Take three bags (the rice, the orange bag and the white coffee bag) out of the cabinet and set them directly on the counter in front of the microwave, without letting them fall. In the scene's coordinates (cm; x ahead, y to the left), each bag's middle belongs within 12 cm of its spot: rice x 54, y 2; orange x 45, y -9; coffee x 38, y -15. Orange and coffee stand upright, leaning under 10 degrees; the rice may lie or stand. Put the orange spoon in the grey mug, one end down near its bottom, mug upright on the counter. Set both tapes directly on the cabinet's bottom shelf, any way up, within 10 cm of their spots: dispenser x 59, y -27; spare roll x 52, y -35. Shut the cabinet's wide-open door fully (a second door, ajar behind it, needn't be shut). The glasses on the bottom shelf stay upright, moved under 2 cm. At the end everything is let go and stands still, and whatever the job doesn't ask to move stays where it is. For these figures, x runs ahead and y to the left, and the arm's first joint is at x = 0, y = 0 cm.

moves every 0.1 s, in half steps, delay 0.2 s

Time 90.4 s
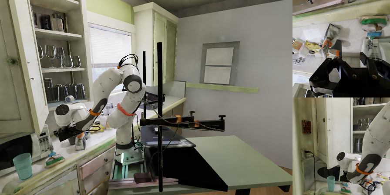C513 R354628496468575557423514438059e478520468

R489324544491496504500
R492360526494498505500
R489358525494498507500
R487352525497498508500
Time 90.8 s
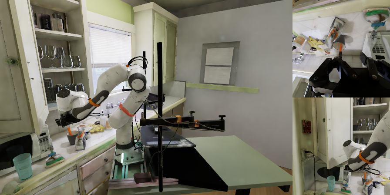C513 R353611505470580552425514435059e486520474

R482332532498498510500
R485360520498500510500
R485356520496500511500
R482350523497500512500
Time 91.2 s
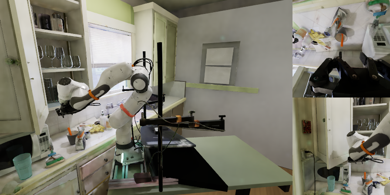C513 R351595511468580551427513433059e490522476

R477330532499498513500
R484360523499500512500
R482354523499500513500
R478346525499498513500
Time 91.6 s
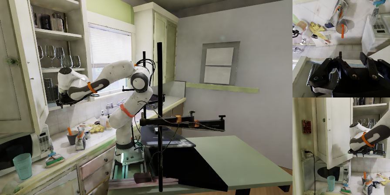C513 R348579517464579550428511432059e491522477

R473328532500496515500e495496509
R479360522499496513500
R477356521499494513500
R470350522502490514500
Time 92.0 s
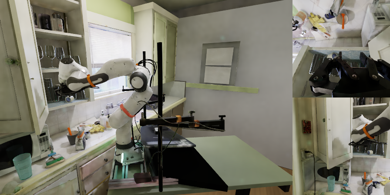C513 R344562523459576550429508430059e490521478

R466328526501488517500
R475358518500490515500
R472352515501486517500
R466346513500480520500
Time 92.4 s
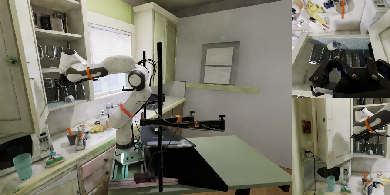C513 R340546529453573549432506427059e488520480

R457324513500470524500
R467354504498474521500
R464350503497470523500
R460354498496462526500
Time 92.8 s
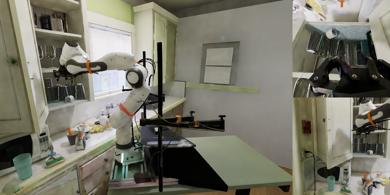C513 R335531534444569546439504421059e486518484

R456344495496454530500
R457352493496450530500
R462360489496448530500
R466374482498446529500
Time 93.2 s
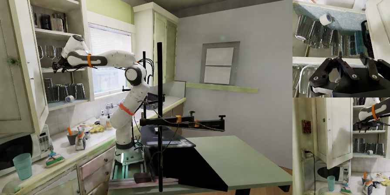C513 R329517537431564534455499411059e484516492

R470382478498446529500
R474388477497446532500
R477388478497446532500
R480388480495448533500
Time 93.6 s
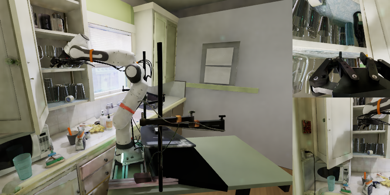C513 R322507536419557514480496402059e481516502

R482388484495448533500
R483386486496448535500
R482384488494448536500
R483384492492452536500
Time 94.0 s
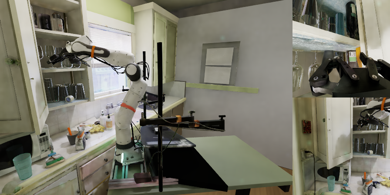C513 R316501534413549491507495400059e478516513

R487386495492454536500
R494390496490460537500
R499394498489464538500
R507400501486470537500
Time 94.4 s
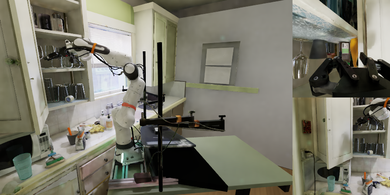C513 R310494532412536471530497405059e472518524

R512404508483474536500
R516412512483480532500
R520418515484484529500
R523426518486490522500
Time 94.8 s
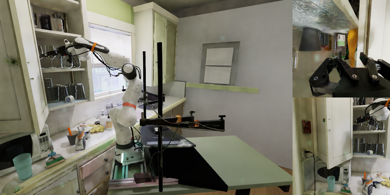C513 R306488530413525458543501410059e468520531

R526434519486492517500
R527438521487496515500
R527440521488496512500
R525442522488498512500
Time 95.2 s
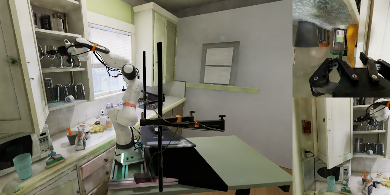C513 R305485530414519454548502412059e466522535

R525444522488498512500
R523452518490498511500
R518470512494498507500
R510486502
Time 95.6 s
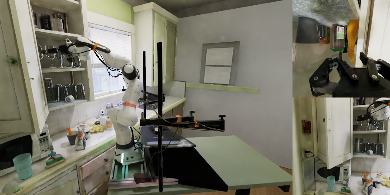C513 R307481531413515453548501412059e467522536

R503496497
R499502494
R498504495
R498504496
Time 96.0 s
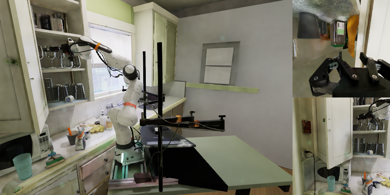C513 R309478533413511452548500413059e468523537

hold
hold
hold
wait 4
R502502504
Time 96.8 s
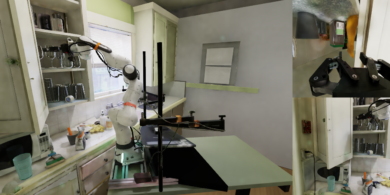C513 R308478532413512452549500413059e467523537

hold
hold
hold
hold
hold
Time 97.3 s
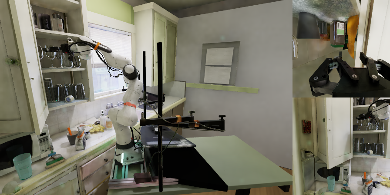C513 R308478533413512452548500412059e467523537

R497512497500496496473
R491520495503494492473
R482538495508490488477
R472548497511488484486
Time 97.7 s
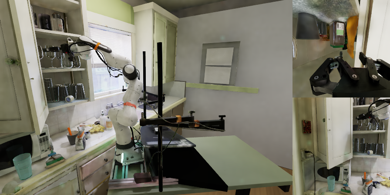C513 R308479532414513451549500413050e467523537

R463556497513486481500
R459558496515484480500
R464540498513488485500
R466532498512490488500
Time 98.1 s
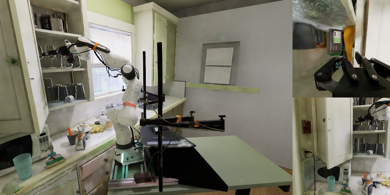C513 R306487530419523446555499417032e464522536

R470528496513492490500
R472526497511494491500
R472522497510494493500
R475518498510496493500
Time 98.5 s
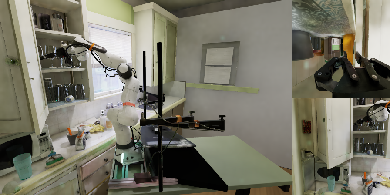C513 R303493528424530442560498420032e458522536

R477514497509496496500
R479512496507498497500
R479512496507498497500
R481510497507498497500
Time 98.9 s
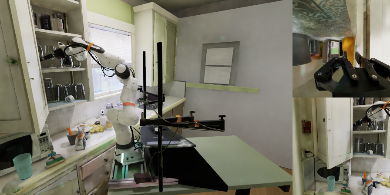C513 R300496527427534441562498422032e455521535

R482510499505498498500
R482508499505498498500
R486508502
R487506506
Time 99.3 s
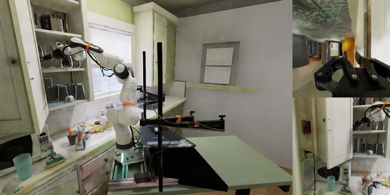C513 R299498525428536441563498422032e453521535

R490504507
R490502507
R490502507
R490504507
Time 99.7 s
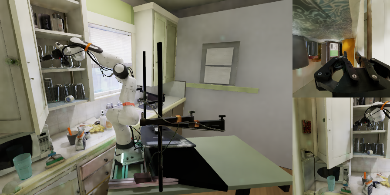C513 R299498525428536441563498423032e452521535

R491504504
R495502502
hold
hold
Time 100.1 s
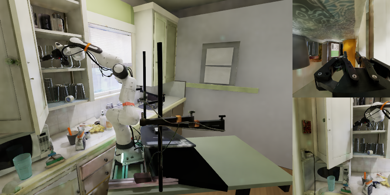C513 R297498525428537441563499423032e451521535

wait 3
R498502496
R498502495
R494504492
R493504490
R492504486502500499500
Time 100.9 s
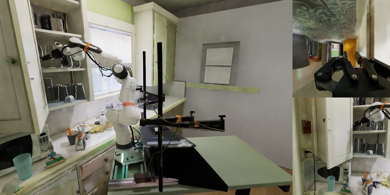C513 R297498525428538441563500423032e450521535

R490504487
R487504486
R487504486499500498500
R489502485
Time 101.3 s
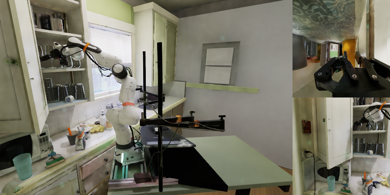C513 R296499524429539441564500423032e450521534

R487502482
R489502481499498498500
R490500478
R492500477
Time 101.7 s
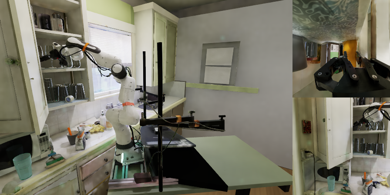C513 R295500523429539442564501423031e448521534

R494500476
R497500479
R498500481
R498500481
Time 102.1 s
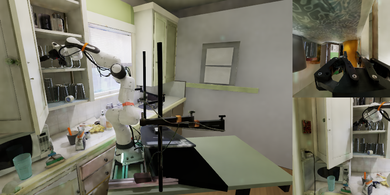C513 R294500523429540442564501423031e447521534

R498500481
R498500481
R498498481
R500498480
R501498482
R501498482
R501498482
R501498482
R501498482
R501498482
R501498482
R501498482
R502496490497498499468
R505494496497498499468
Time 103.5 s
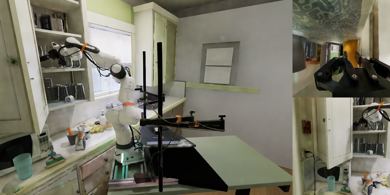C513 R294500522429540442564501423031e447521533

R505490506503496503472
R508486527509494509482
R508486533516492517491
R508490533523488522500
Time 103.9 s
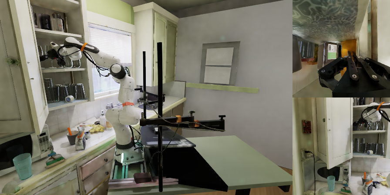C513 R294500520430540441565501424005e447521533

R509492529528484529500
R509494525530480533500
R508492523533478535500
R510488522534476537500
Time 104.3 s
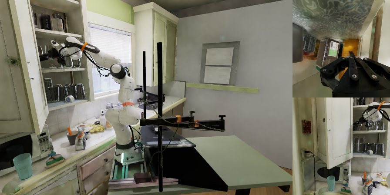C513 R294499522429541442568516429000e446521534

R511486519535476539500
R512486517534476542500
R512488517535476544500
R511490515535476544500
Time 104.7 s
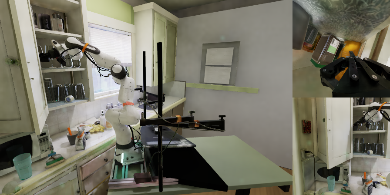C513 R294499523430541442571540442000e446523537

R509494511535476544500
R509496509533476544500
R508496507533478544500
R509498505534478546500
